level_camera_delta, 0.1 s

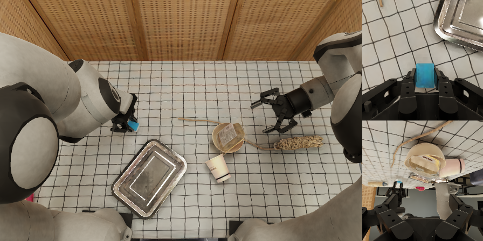R 261 713 299, -85 45 -28, 32 2 -95, 85. L -181 815 319, 29 95 -10, -31 -1 -95, 28. Camera 866, 1 93 38, 100 -1 0

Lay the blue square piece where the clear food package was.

R500500500500500500501 L499519505501503501472
